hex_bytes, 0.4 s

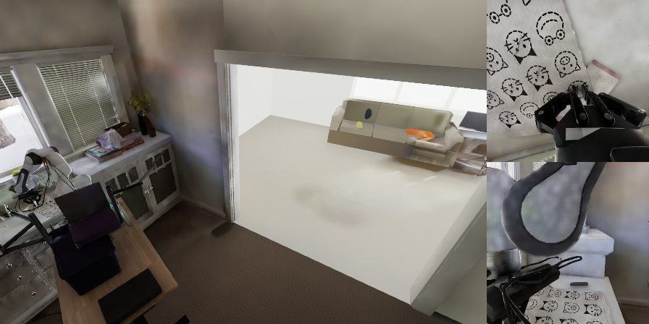R -1935 1458 1615, 0 100 0, -79 0 -61, 20. Camera 1477, 0 52 85, 100 0 0

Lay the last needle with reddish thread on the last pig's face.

7D45E84CA803801864C65
